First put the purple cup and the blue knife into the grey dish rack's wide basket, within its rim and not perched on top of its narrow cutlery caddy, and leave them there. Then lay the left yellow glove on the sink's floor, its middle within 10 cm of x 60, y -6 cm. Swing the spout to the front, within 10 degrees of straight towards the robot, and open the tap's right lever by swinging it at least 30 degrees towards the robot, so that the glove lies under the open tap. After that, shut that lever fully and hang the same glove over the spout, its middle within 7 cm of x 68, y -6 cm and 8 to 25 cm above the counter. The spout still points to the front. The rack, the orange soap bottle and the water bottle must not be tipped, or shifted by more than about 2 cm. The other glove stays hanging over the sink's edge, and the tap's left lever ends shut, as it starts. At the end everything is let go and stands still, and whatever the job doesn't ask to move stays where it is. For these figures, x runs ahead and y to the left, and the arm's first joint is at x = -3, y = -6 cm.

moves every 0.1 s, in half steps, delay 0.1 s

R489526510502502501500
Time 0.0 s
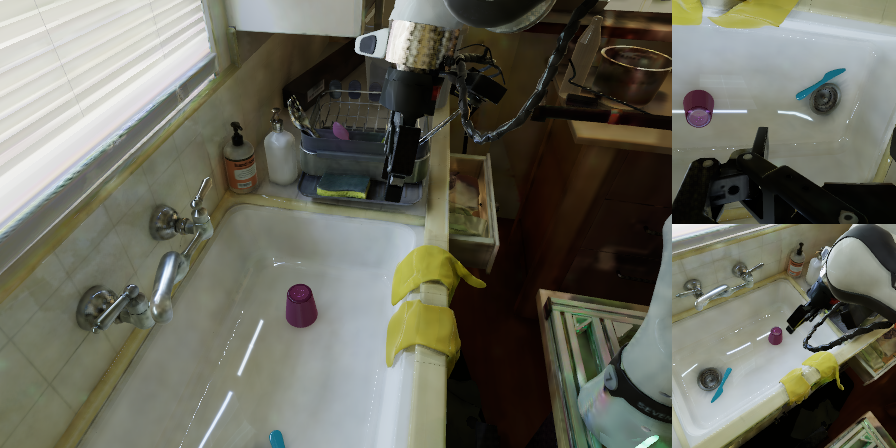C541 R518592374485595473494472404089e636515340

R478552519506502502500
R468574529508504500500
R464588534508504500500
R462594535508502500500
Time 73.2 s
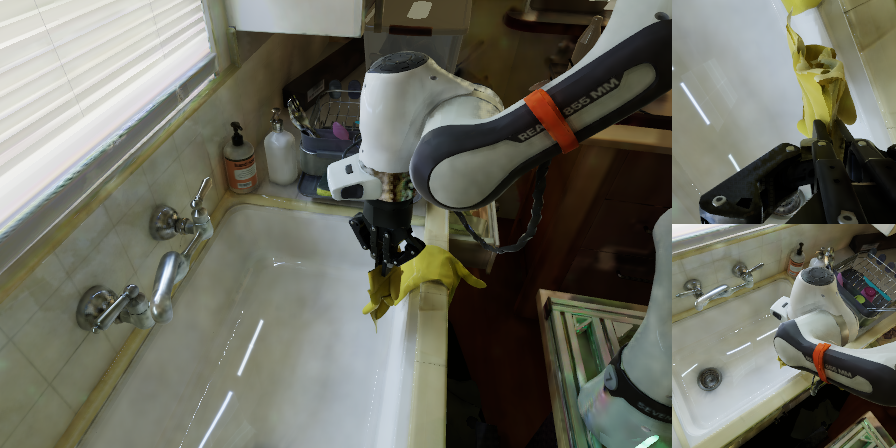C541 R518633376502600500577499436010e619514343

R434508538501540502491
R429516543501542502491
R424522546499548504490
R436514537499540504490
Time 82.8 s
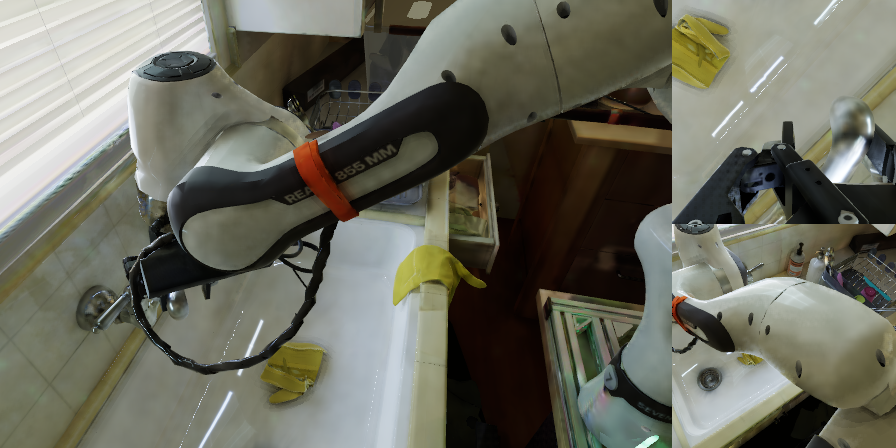C541 R447620350479598503416484448055e576527331

R565502542513446497500
R561502545513446497500
R556504548513446497500
R550504553514446495500
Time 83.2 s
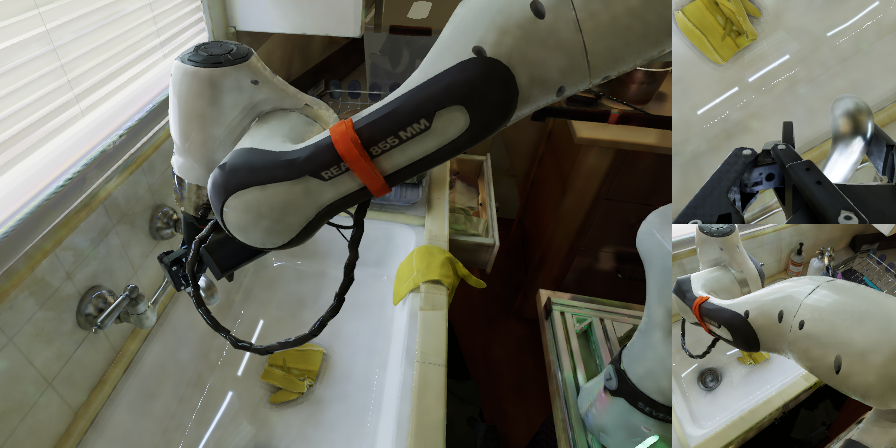C541 R454620356479598503434488426055e581524334

R546504553514446495500
R538504551513448497500
R531504547511454497500
R527506540511462497500
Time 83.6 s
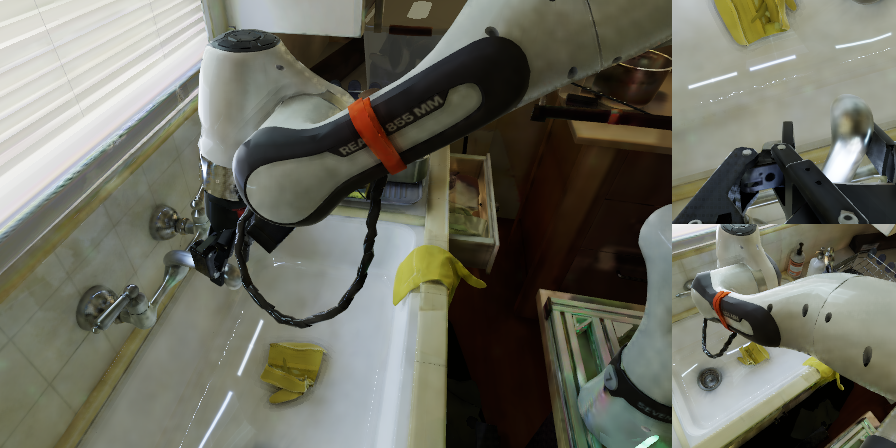C541 R459619364479598503456493410055e585522337

R520506526507474498500
R516506519507478498500
R514506516507482498500
R514506518507482498500
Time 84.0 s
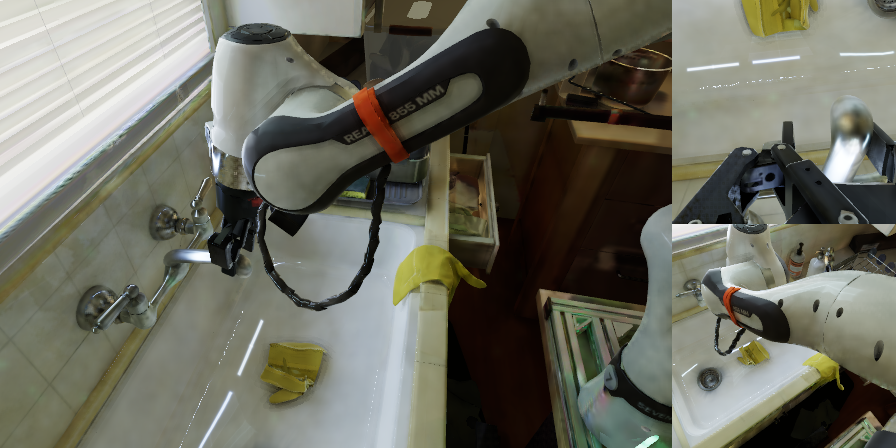C541 R461619369479598503470497405055e586522338

R515506521505482497500
R515506523505482497500
R515506523505482497500
R512506516504488499500
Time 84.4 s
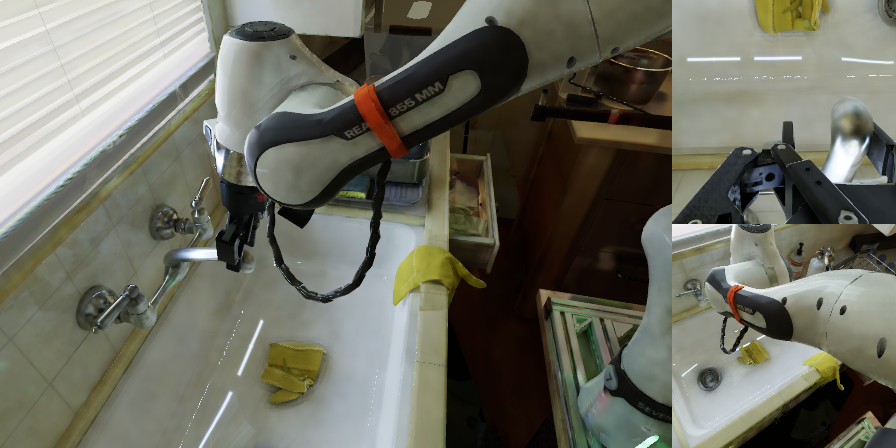C541 R462619371479598503479499402055e586522339

R513506507502492499500
R510506503
R508504500
R508504500
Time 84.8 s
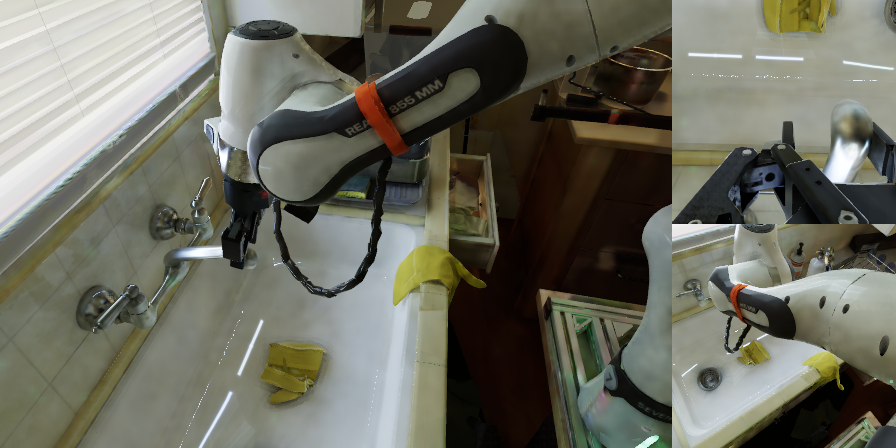C541 R462620373479598504483500402055e586521339

R506504500
R506502502
hold
hold
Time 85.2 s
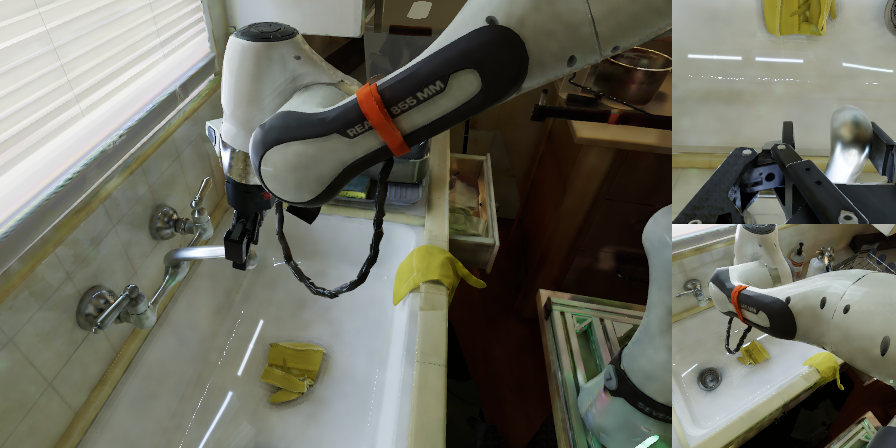C541 R463620373480598503483500401055e587521339

hold
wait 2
R499454504504490499500
R496410507506478500500
R491404520509464498500
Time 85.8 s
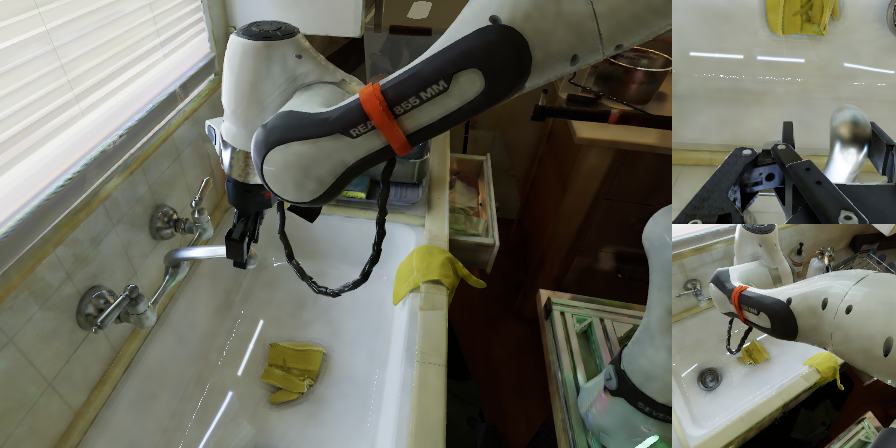C541 R463618373479598504486502401055e587521340

R485416533509456496500
R478450550512450495500
R469478562512448495500
R460494566512448493500
